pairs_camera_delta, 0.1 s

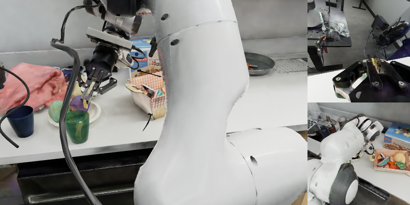R -194 -13 802, -29 85 -43, -94 -34 -4, 13. Camera 727, 0 -87 -49

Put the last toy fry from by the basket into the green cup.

position x=-22 y=-7 z=+8 rotation rx=-3.9 ry=-0.9 rz=+0.4 grip=-12
